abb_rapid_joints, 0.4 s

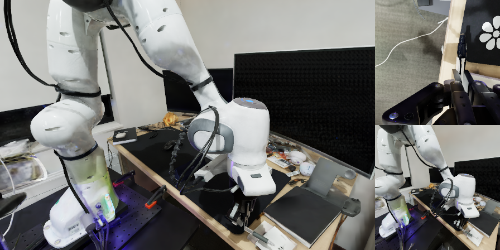R joints -49 13 -18 -141 10 155 18, 451 169 61, 1 1 -100, 11 99 1, 10. Camera 565 -211 502, -56 75 -35, 81 59 -5
MoveAbsJ [-49.5,13.0,-18.4,-141.5,10.1,155.0,18.5], vmax, fine, tool0;
g_MoveTo 10.1;

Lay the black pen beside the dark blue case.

MoveAbsJ [-48.3,11.0,-19.9,-142.1,7.3,152.6,21.6], vmax, fine, tool0;
g_MoveTo 0.4;
